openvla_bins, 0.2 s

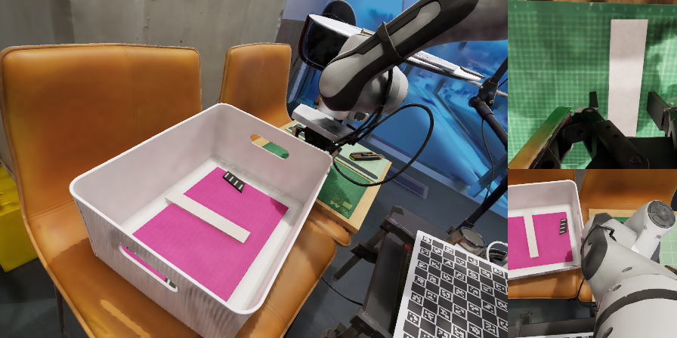R 142 -13 759, -29 76 58, -80 -53 30, 54. Camera 440, 27 -76 -60

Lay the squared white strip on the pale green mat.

128 128 128 128 128 128 42
